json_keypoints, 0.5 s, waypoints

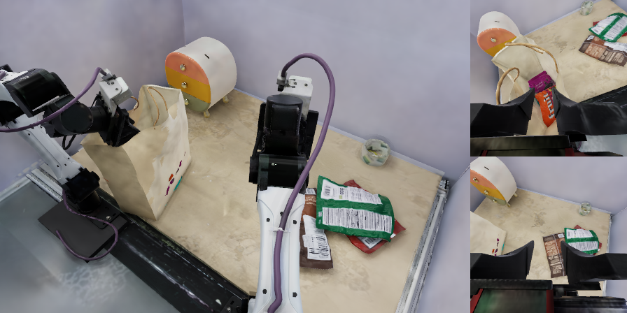R 293 -166 343, 88 32 -36, 34 -94 0, 61. L 146 175 304, 89 -21 -39, -31 -93 -20, 37. Camera -184 -364 819, 56 39 -73, 58 -82 0
{"right": {"points": [187.9, -203.3, 385.2, 279.9, -127.5, 342.6, 307.1, -203.5, 342.5]}, "left": {"points": [38.5, 200.5, 350.9, 137.0, 148.1, 298.0, 154.8, 201.3, 309.6]}}

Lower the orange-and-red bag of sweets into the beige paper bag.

{"right": {"points": [188.2, -203.1, 385.4, 280.4, -127.9, 342.8, 307.1, -202.8, 342.6]}, "left": {"points": [43.0, 191.8, 401.2, 138.1, 130.4, 352.1, 161.9, 179.7, 370.6]}}
